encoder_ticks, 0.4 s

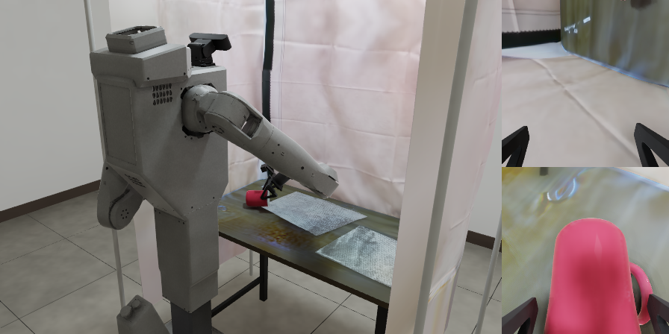R joints -45 -30 70 78 -10 -1 72, 509 28 70, -36 61 -70, 86 51 1, 89. L joints -33 -9 7 -145 -89 -11 57, 372 234 222, 80 -2 -60, -60 -1 -80, 89. Camera -989 -1106 885, 73 59 -34, 63 -78 0
1533,1707,2839,2939,1937,2042,2864,89,1668,1941,2133,403,1040,1921,2701,89

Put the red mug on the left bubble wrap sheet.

1545,1724,2849,2924,1948,2044,2845,90,1668,1941,2133,403,1040,1921,2701,89
